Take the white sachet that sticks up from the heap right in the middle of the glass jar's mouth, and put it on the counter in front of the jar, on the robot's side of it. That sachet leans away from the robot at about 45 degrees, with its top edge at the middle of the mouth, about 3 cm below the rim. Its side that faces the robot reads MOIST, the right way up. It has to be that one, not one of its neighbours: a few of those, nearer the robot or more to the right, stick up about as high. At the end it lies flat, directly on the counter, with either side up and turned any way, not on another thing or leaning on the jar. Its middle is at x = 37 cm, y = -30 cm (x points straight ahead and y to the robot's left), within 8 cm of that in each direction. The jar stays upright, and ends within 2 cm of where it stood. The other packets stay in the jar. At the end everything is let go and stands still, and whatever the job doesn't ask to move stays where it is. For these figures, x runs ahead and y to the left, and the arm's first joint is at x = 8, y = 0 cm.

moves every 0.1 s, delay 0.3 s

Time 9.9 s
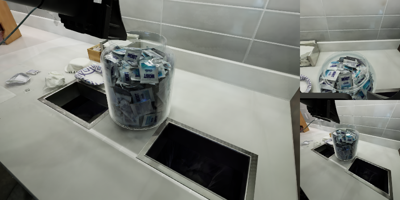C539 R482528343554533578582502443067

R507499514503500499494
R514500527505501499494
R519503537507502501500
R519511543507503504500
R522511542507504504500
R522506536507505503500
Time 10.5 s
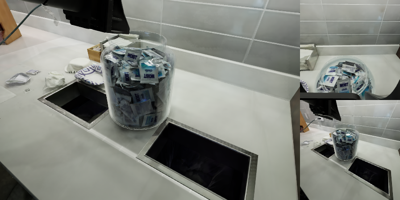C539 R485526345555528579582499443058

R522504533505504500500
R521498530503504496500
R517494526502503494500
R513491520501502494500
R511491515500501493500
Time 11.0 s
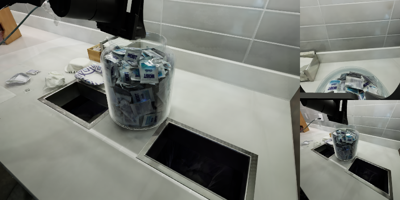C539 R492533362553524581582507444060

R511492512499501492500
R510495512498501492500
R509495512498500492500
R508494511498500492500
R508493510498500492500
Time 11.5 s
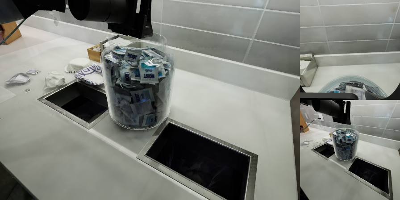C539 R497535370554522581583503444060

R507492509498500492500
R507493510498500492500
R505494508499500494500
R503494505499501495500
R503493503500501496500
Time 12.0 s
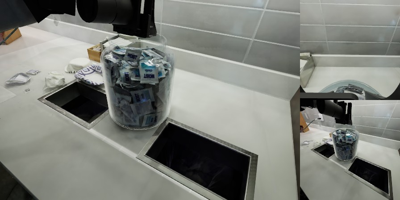C539 R500535374553521582584498446060

R502493503500501496500
R502492503500501496500
R502493503500501497500
R501494503500501497500
R501495502
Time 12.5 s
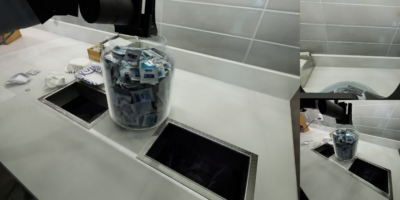C539 R500536375553520582584496447060

R501497501
hold
hold
hold
hold
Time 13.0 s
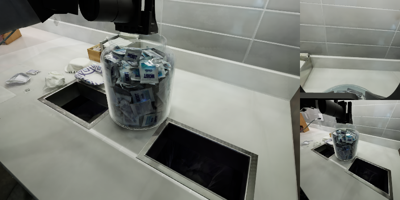C539 R501534375554519582584493446060

hold
hold
R500502500
hold
hold
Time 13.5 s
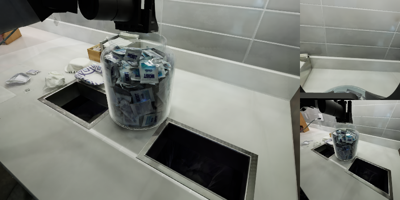C539 R501534375555519582584493446060

hold
R501510499499501503500
R502517499498501504500
R502522499498501505500
R502523499498501506500
R501523499498501506500
R500517499498501505500
R499518499498500505500
R500518499498500505500
R500519500498500505500
R500522500498500505500
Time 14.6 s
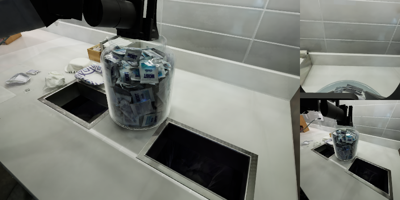C539 R501539375554523581584496445060

R501520500498500505500
R500517500499500504500
R500510499
R500508499
R499505499
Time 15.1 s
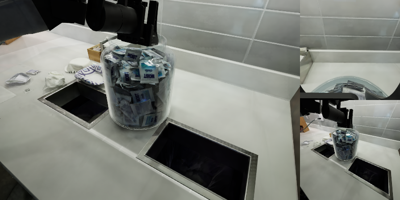C539 R501543375553526581584498445060

R499505499
R499503499
R498498499
R498495498
R498494498
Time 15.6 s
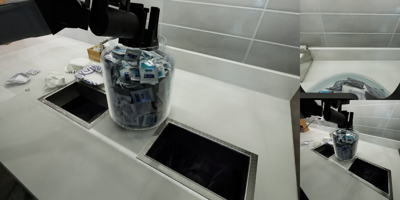C539 R502546375553528580584499445060

R498491498
R498488498
R498489498
R498489498
R498490499
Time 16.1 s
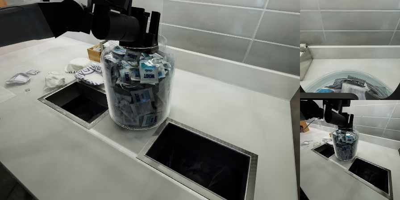C539 R502548376552529580584500445060

R499493499
R500497500
hold
hold
hold
R500506500499501502500
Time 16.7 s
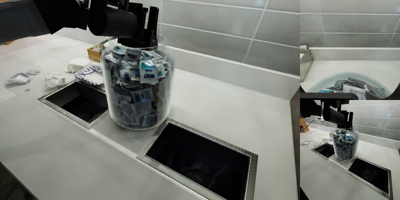C539 R501545375553527580584499445060

R500511499498501503500
R500514499498501504500
R500516498498501504500
R500518498498501505500
R499521498497501506500
R499519498498501506500
R499520498497502506495
R499521497497502506495
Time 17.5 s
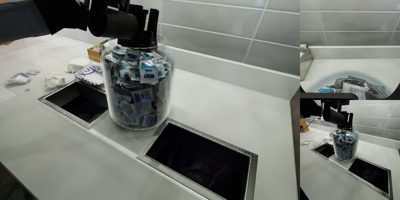C539 R501547375553529580583500445060

R500521496497502506500
R500518497497502505500
R500515498498501504500
R500514499498501504500
R500514499498501504500
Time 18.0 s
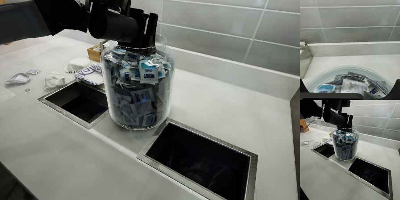C539 R500549374553532579583502444054

R500514499498501504500
R501512499499501503500
R501512499499501503500
R501512499499501503500
R501511499499501503500
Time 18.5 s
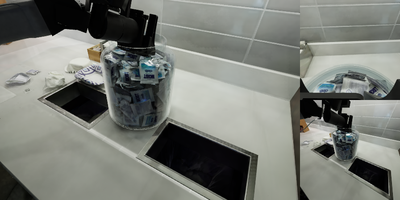C539 R500550374553533578583503444054

R501510499
R501509500
R500508500
R500508500
R500506500
R500505500
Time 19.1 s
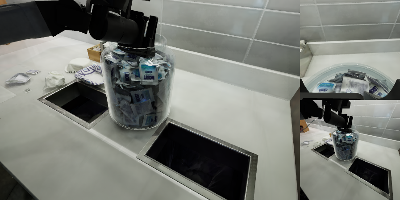C539 R500551374553534578582503443054

R500505500
R500504500
R500504500
R500504501
R500504501
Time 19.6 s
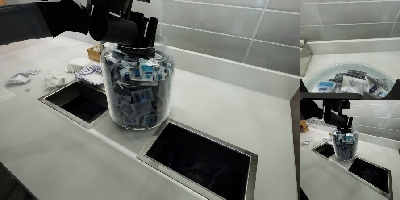C539 R500551374553534578582503443054

R501504500
R501504500
R501503500
R500503501
R500503501
R501503500
R501503500
R501503500
R501502501
R501502501
R501502501
R501502501
R501502501
R501502500500500500495
R501502500500500500495
R501502500500500500495
R501501500500499499495
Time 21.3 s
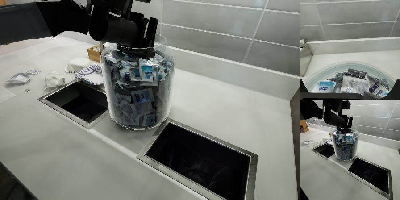C539 R500552374552535578582504443054

R501501500500499499495
R501501501500499499495
R500501501500499499495
R501501501500499499495
R500502501500499500507
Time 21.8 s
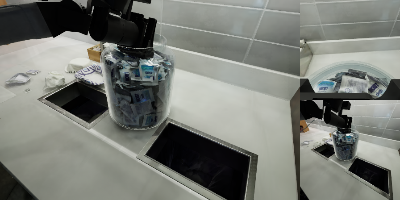C539 R500552374552535578582504443045

R500502501
R500501500
hold
hold
R500496501500500499500
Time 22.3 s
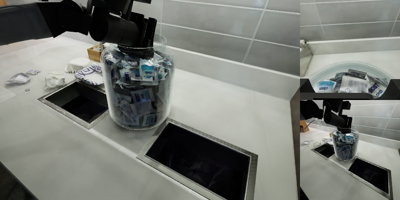C539 R500552374552535578582504443044

R500491501501500498500
R501486501502500496500
R502481501502499495500
R501482501502499495500
R501482501502499495500
R501483500501500495500
R501483500501500495500
R501482500502500495500
R501483500502500495500
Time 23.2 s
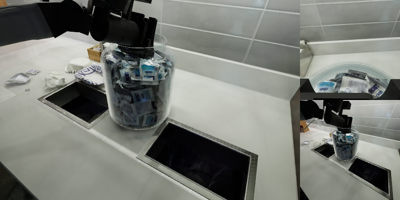C539 R500552374552534578582505443044

R500483500501500495500
R500484500501500496500
R500484499501500496500
R500486499501500496500
R499489499
R498490499
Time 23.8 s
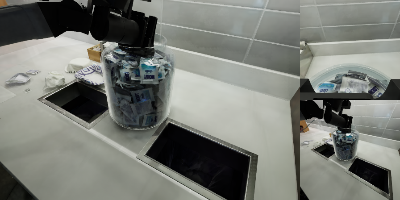C539 R500551375552533579582504443044

R498491499
R498492499
R498492499
R498493499
R498493499
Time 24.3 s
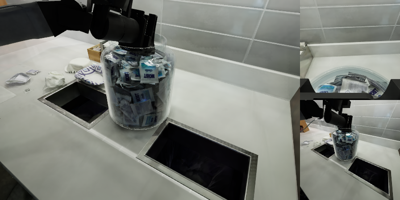C539 R501550375553532579583503444044

R497493499
R497493499
R497494499
R498494499
R498495499
R498497499
R498498500
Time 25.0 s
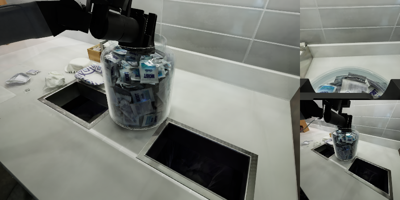C539 R501549375553531579583502444045

hold
hold
R500502500
R500502500
R500502500
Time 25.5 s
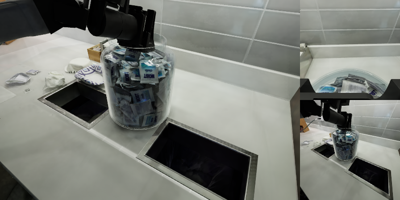C539 R500547375553531579583501444045

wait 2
R501493501501499498500
R502484502502499496500
R502469502506499493500
R503457503510499491500
R500453501514500493500
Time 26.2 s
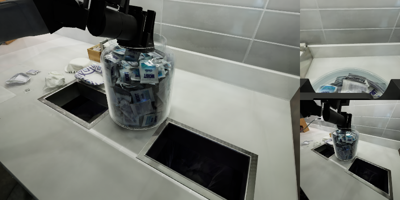C539 R500547375553531579583501444045

R496443498518500494500
R491437494520501495500
R487440493521501498500
R479464478513505504500
R473489463504510510500
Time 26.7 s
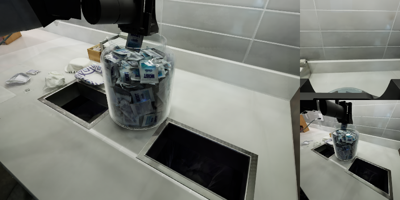C539 R503534376558515580581499442044

R471507450496514512500
R473513443491517510500
R474516441488518509500
R476519441486519507500
R478523441485519507500
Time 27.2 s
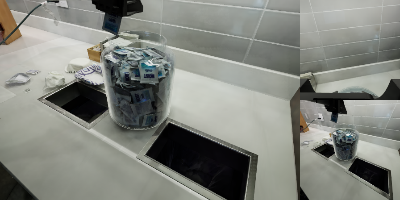C539 R493519365565506576576510435045

R478527440484519507500
R482540441486520507500
R485552443487520506500
R494569454490518505500
R501579463493516503500
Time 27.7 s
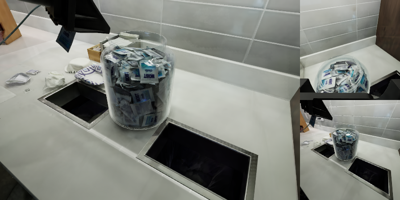C539 R477525339579529554555508417045

R503586471495514504500
R502589473496513505500
R502581476497512504500
R500573477499512504500
R500565480499511503500
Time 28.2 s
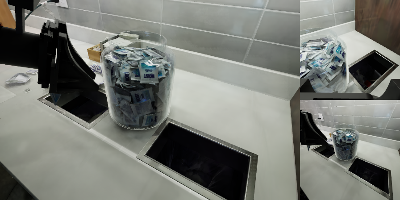C539 R473551324587535534536501407045

R501564482499510504500
R503565486499508505500
R505568489499507507500
R505563492499505508500
R506556495499503507500
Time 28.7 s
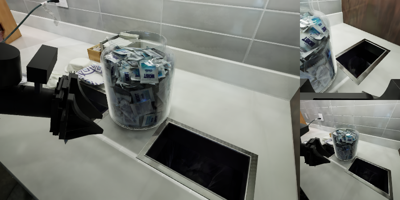C539 R474574318592532522524499403045

R506546496500502505500
R505541497500502505500
R501537497499501506500
R500532497499501506500
R499527497499501505523
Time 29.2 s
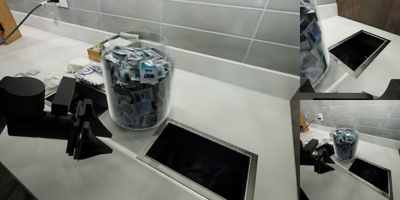C539 R478589316592533518520499402045

R498523497499501504523
R497522497499501504513
R497522497499501505500
R496523498499501505500
R497522498499501505500
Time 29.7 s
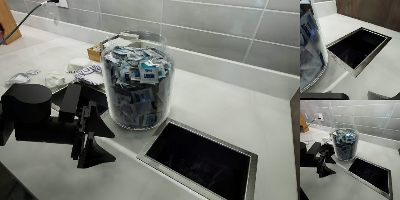C539 R479592316592534518519499402070

R497519498500500504500
R498510499
R499503499
hold
R500500501
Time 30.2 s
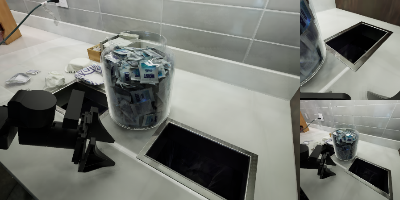C539 R478597316591538517518499402068

hold
hold
hold
hold
R500496501
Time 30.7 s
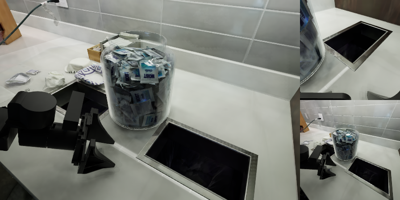C539 R478598315591538516518499402068

R499491501
R498479501
R498465501
R494444499500500495500
R492430499501500492500
R486422497501500490500
R480422495501500489500
R478432495501500490500
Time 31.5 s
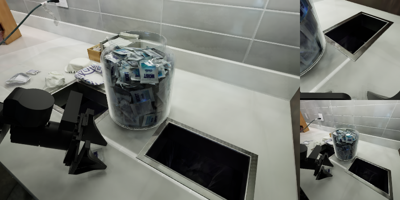C539 R473599315587546516518500402068

R480442496501499491500
R485456498501499493500
R490464499500499494500
R496471501500499494500
R500474501500499494500
